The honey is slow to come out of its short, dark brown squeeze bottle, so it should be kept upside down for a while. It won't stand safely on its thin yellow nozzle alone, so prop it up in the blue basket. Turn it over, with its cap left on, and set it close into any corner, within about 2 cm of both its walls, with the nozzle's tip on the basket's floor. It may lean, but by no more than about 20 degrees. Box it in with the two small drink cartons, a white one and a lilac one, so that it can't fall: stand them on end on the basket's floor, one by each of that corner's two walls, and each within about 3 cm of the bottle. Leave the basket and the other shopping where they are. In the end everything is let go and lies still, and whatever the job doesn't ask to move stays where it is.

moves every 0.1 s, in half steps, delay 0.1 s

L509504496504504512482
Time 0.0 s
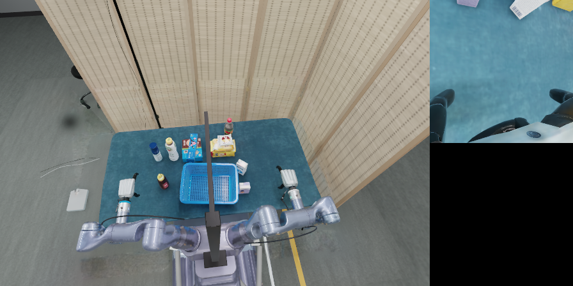C556 R596798389471587540495457590107e617723314 L388792373532581550492450586106e381722292

L517508490508508524482
L528512484509512528493
L528512484509512533500
L534512485511512532500
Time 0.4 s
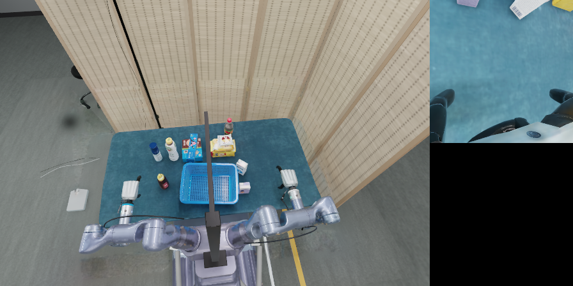C556 R596798389471587540495457590107e617723314 L392794371519583552507446584089e382727291

L535514484511512532500
L535516484509514533500
L536516485509514533500
L536516488511512534500
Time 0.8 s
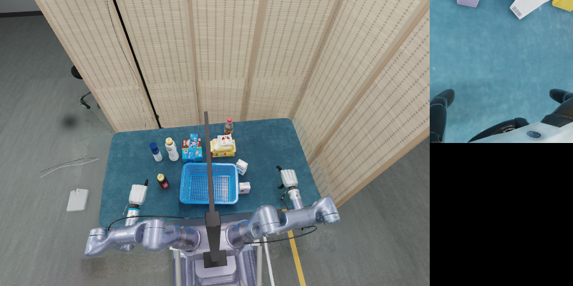C556 R596798389471587540495457590107e617723314 L398797368503582557529445578089e383734290

L537518490509512533500
L538520491509512533500
L537522493511512534500
L538524497509512533500
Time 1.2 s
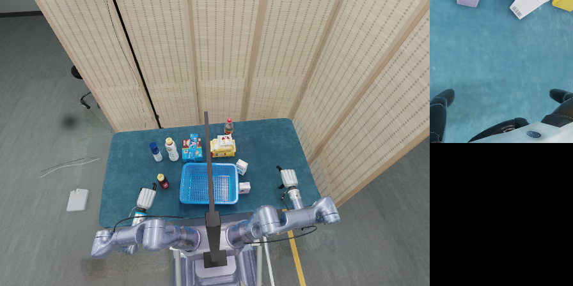C556 R596798389471587540495457590107e617723314 L405800366486576563549450571089e386742289

L537524503508512534500
L534524509508512534500
L535526514508512534500
L534528519506510535500
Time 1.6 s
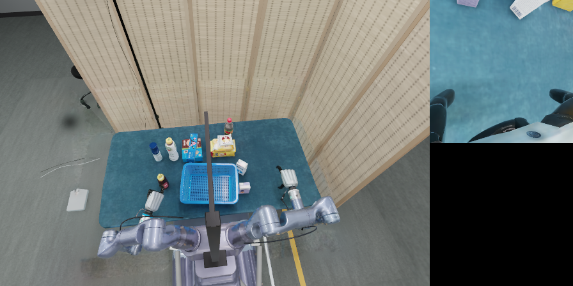C556 R596798389471587540495457590107e617723314 L411805367473566570566461564089e390749291

L534530522506510535500
L531530525507508537500
L527530527507508537500
L526530528506508535500
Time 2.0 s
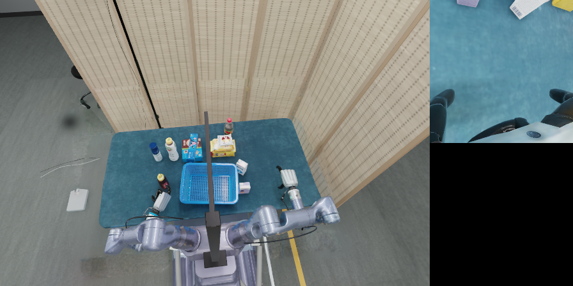C556 R596798389471587540495457590107e617723314 L417811371460553575579478558089e393754294

L523528528505506534500
L518518517503504518500
L514516515504504515500
L510514517504504519500
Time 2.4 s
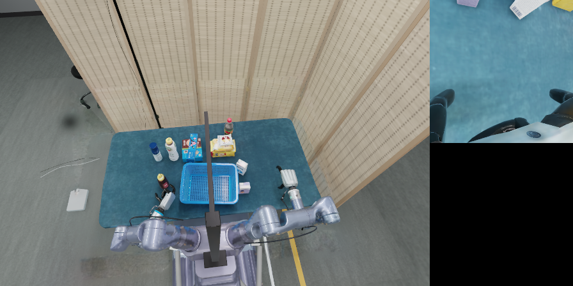C556 R596798389471587540495457590107e617723314 L420816375453542578584492554089e397758298

L513516518502504516500
L508512511501502512500
L506510508502502509500
L506510508502502506500
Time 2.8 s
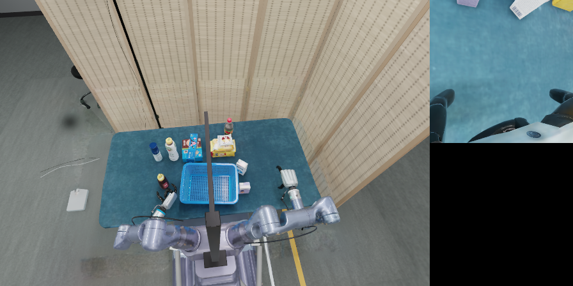C556 R596798389471587540495457590107e617723314 L422819378451535580585500553089e399760299

L507510510502500509500
L508510511502500509500
L506512511500500507500
L502506506
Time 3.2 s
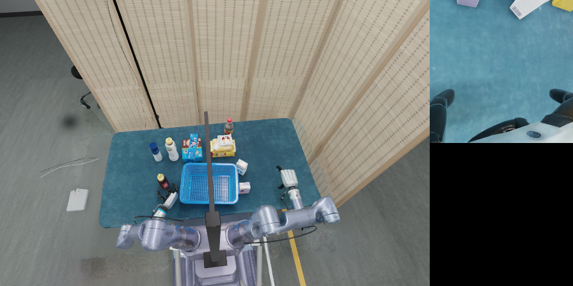C556 R596798389471587540495457590107e617723314 L423821380449532580585505552089e401762300

hold
hold
hold
L492504516502502499500
L484510529
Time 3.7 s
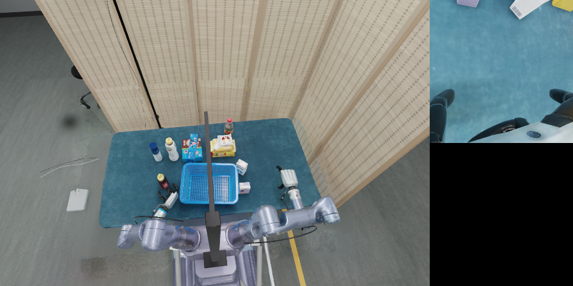C556 R596798389471587540495457590107e617723314 L423822381449531580585505552089e402763301

L484506532
L487506527
L492502516
L497500510502500499488
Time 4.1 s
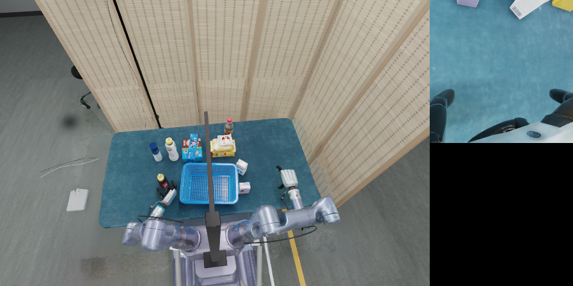C556 R596798389471587540495457590107e617723314 L419824386449531581585505552089e406765304

L499502508500500497488
L499500506500500500460
L501498502500500500460
L500500500500500500460
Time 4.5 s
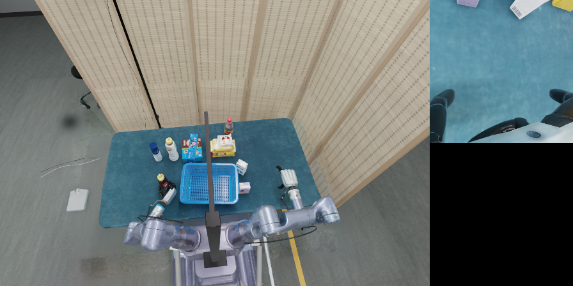C556 R596798389471587540495457590107e617723314 L419824387449531580585505552056e407766304

L500500500500500500463
L500500500500500500463
L500500500500500500463
L500480500
L500460500
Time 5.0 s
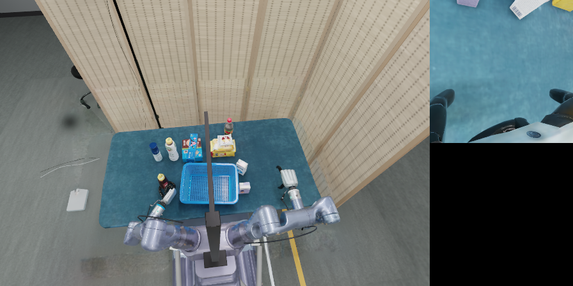C556 R596798389471587540495457590107e617723314 L419824387449531580585505552055e406765304

L497464502
L495484504
L498494501
L498494501
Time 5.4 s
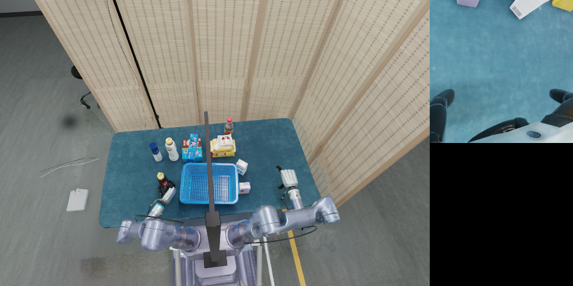C556 R596798389471587540495457590107e617723314 L419820387449532580585506552055e400761305

L500494503
L500492503
L501492502
L498494501
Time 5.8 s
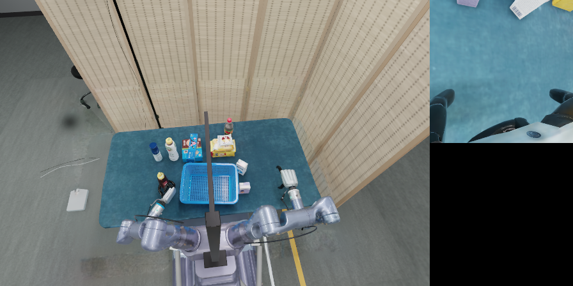C556 R596798389471587540495457590107e617723314 L419819387449532580585505552055e400761305

hold
hold
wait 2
L503486498491502492490
L506470495481502484490
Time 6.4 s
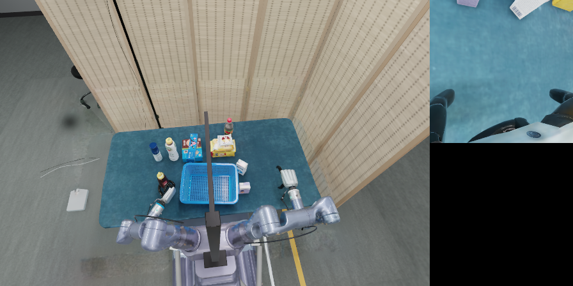C556 R596798389471587540495457590107e617723314 L419818387450533580586504552055e399759305

L507464492475502483490
L510464490470504483490
L514464489468504481490
L517462490468502481490
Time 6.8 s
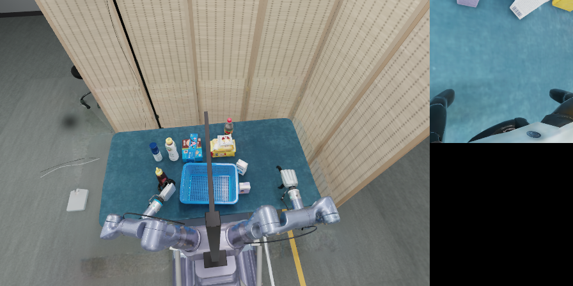C556 R596798389471587540495457590107e617723314 L421811386457553573587502550055e389743307

L524464489468502481490
L527462490468502481490
L532464489466502481490
L536464488466502481490
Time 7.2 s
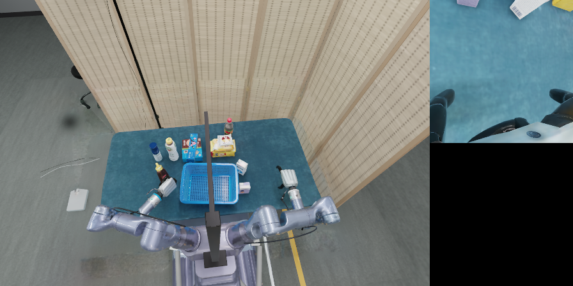C556 R596798389471587540495457590107e617723314 L426803384468574558587499549055e384724311

L539462489468502481490
L539462489468502481490
L542464489468502481490
L544466489470502483490
